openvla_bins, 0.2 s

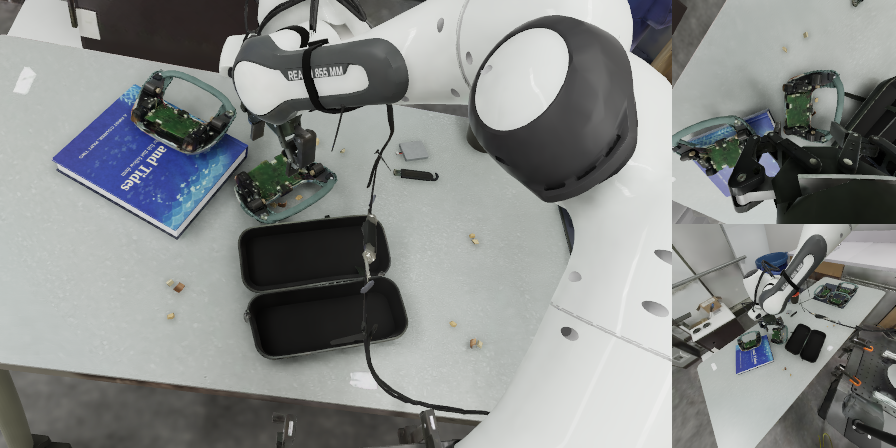R -99 -110 1022, -16 57 81, 65 67 -35, 82. Camera 888, 18 -54 -82

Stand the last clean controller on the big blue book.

129 130 136 127 128 126 255
